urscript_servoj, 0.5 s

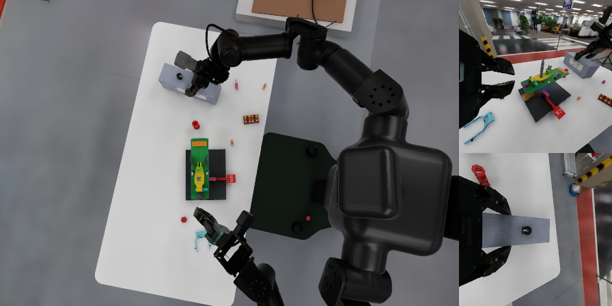R joints -55 -43 50 -71 -95 52 -41, 619 -322 75, 50 -5 -86, -11 -99 0, 78. L joints -14 76 -39 -140 -20 32 -27, 449 183 168, 66 -39 -65, -63 18 -75, 18. Camera 368 57 1193, 2 -11 -99, -98 -22 1
servoj([-0.9655, -0.7581, 0.8709, -1.2440, -1.6575, 0.9065, -0.7169]) # right
rq_move(43) # right
servoj([-0.2396, 1.3270, -0.6792, -2.4372, -0.3404, 0.5527, -0.4753]) # left
rq_move(207) # left

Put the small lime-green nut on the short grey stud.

servoj([-1.0174, -0.8176, 0.8401, -1.2548, -1.7030, 0.9861, -0.7228]) # right
rq_move(156) # right
rq_move(209) # left
